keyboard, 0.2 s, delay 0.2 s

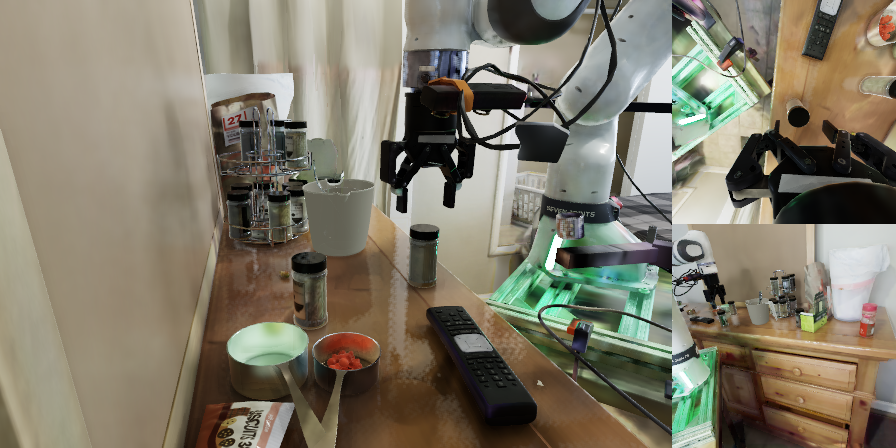R 132 168 641, -2 100 1, -94 -1 -33, 75. Camera 291, 0 29 96, 100 1 0

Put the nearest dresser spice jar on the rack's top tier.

> f8 s1
